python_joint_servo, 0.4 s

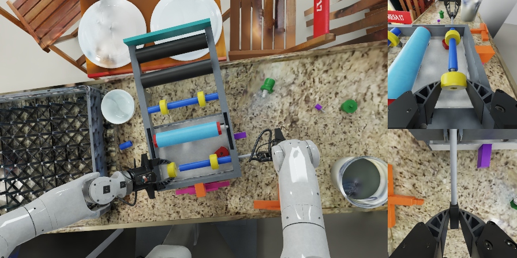R joints -128 61 83 -94 52 -12 45, 407 -373 93, 0 0 -100, 98 20 0, 16. L joints 137 58 -114 -126 -95 -6 -8, 330 -5 95, 14 -69 -71, -98 -21 1, 52. Camera 476 -204 1101, 0 12 -99, 1 -99 -12
right.servo_j([-2.226, 1.072, 1.455, -1.645, 0.914, -0.206, 0.784])
right.gripper.move(0.016)
left.servo_j([2.395, 1.019, -1.983, -2.194, -1.664, -0.111, -0.142])
left.gripper.move(0.052)

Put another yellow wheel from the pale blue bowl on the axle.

right.servo_j([-2.226, 1.077, 1.460, -1.653, 0.918, -0.199, 0.783])
right.gripper.move(0.000)
left.servo_j([2.412, 1.042, -2.007, -2.182, -1.683, -0.110, -0.130])
left.gripper.move(0.011)
